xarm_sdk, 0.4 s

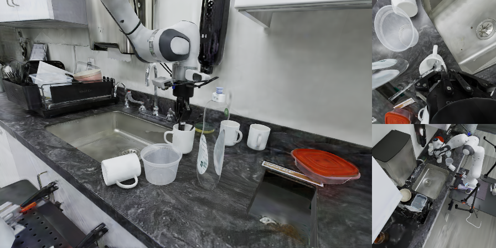R 550 -113 234, -7 -5 -100, 59 80 -9, 6. Camera 17 -460 490, 80 49 -36, 54 -84 8
arm.set_servo_cartesian([550.0, -112.5, 233.7, -175.1, -1.5, 143.7])
arm.set_gripper_position(62)

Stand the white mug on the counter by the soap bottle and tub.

arm.set_servo_cartesian([564.5, -118.8, 220.9, -176.1, -0.1, 144.2])
arm.set_gripper_position(0)
